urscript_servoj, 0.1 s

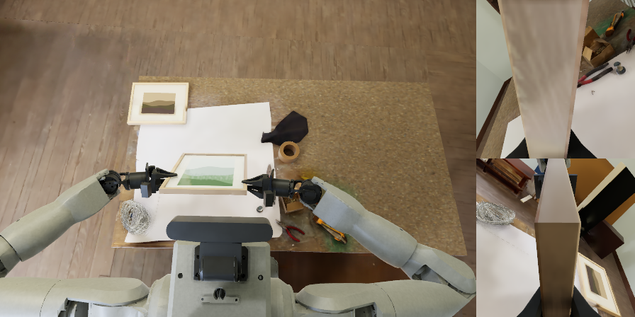R joints -17 -69 46 130 -16 17 24, 361 -45 290, 10 98 -17, 78 2 63, 17. L joints 17 84 -52 -118 21 -41 21, 389 199 247, 16 -97 -16, -78 -3 -62, 16. Camera 75 -28 1284, 35 1 -94, 4 -100 0
servoj([-0.2893, -1.2034, 0.8044, 2.2700, -0.2800, 0.2911, 0.4253]) # right
rq_move(206) # right
servoj([0.3006, 1.4591, -0.8989, -2.0588, 0.3661, -0.7096, 0.3626]) # left
rq_move(209) # left

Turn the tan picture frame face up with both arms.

servoj([-0.1858, -1.1825, 0.8115, 2.2476, -0.0388, 0.3759, 0.2979]) # right
rq_move(255) # right
servoj([0.2220, 1.4247, -0.8895, -2.0163, 0.0934, -0.7829, 0.1607]) # left
rq_move(255) # left
